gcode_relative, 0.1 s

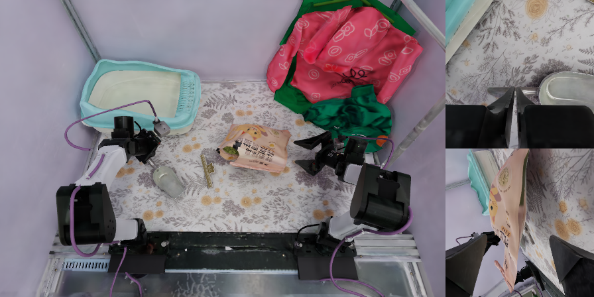R 313 -250 101, 68 61 -42, -38 -20 -90, 87. L 310 288 100, 51 -36 -78, -71 -68 -16, 4. Camera -177 7 959, 51 2 -86, 1 -100 -2

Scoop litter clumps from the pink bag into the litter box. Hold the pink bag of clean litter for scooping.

T1 G91 G1 X0.1 Y0.2 Z-2.3 A0.2 B0.1 C-0.1 S86.8
T2 G91 G1 X1.7 Y0.4 Z0.3 A0.2 B0.4 C-0.7 S3.1
